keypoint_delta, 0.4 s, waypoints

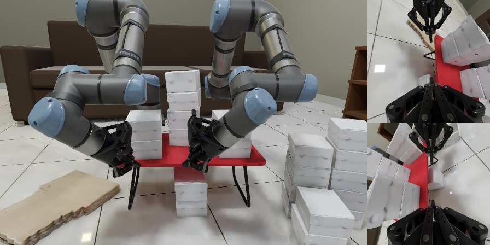R -142 333 663, 48 66 58, 5 63 -77, 0. L 14 331 669, -54 72 43, -5 -54 84, 1. Camera 569, 0 28 96, 100 -1 0

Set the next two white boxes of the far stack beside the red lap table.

R408397554506521470506511474 L457406554493503485492497491
